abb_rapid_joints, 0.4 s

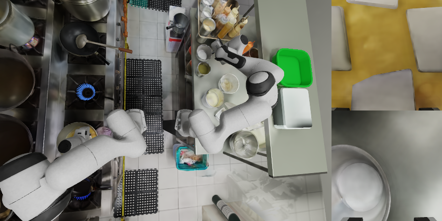R joints -61 -54 -140 -99 -34 145 87, 619 -473 137, 17 14 -98, -75 -62 -21, 40. L joints -57 43 -5 -137 95 176 -21, -75 560 13, 0 0 -100, 100 -1 0, 57. Camera 54 105 1045, 9 -15 -98, -1 -99 15
T_ROB_R: MoveAbsJ [-61.3,-54.3,-140.4,-99.1,-34.4,144.6,87.3], vmax, fine, tool0;
T_ROB_R: g_MoveTo 40.3;
T_ROB_L: MoveAbsJ [-57.2,43.2,-5.4,-137.3,95.1,176.3,-21.3], vmax, fine, tool0;
T_ROB_L: g_MoveTo 56.7;

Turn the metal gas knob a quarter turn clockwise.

T_ROB_R: g_MoveTo 40.0;
T_ROB_L: MoveAbsJ [-56.0,35.7,-7.3,-144.1,82.4,175.7,-9.5], vmax, fine, tool0;
T_ROB_L: g_MoveTo 57.8;
